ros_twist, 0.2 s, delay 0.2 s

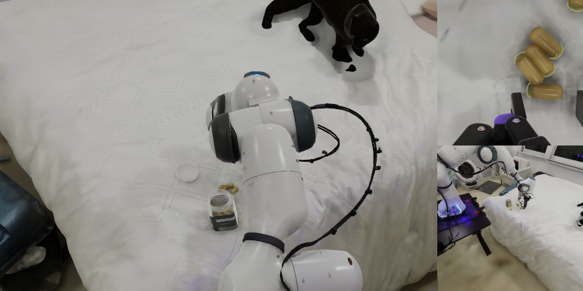R 662 -273 33, 0 0 -100, 73 68 0, 42. Camera -607 420 1454, 67 -31 -68, -42 -91 0

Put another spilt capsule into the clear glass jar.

twist: {linear: {x: -0.003, y: 0.000, z: -0.005}, angular: {x: 0.00, y: 0.00, z: 0.00}}
gripper: {position: 0.042}
